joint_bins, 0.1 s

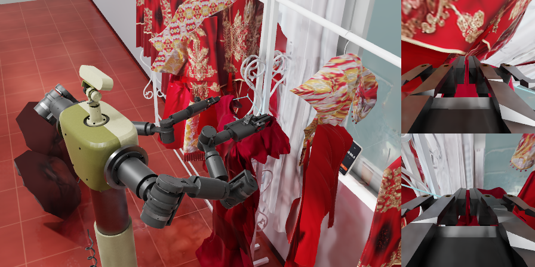R joints -33 85 29 -87 -30 72 72, 777 -161 1265, 100 -6 1, -6 -100 -5, 6. L joints -121 -99 149 -77 60 69 -129, 782 177 1205, 99 11 -6, 12 -62 78, 6. Torso joints 250. Base. Camera -488 -1230 2298, 53 63 -56, 77 -64 0

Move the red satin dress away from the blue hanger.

128 128 128 128 128 128 128 0 129 126 126 128 130 125 135 0 128 128 128 128
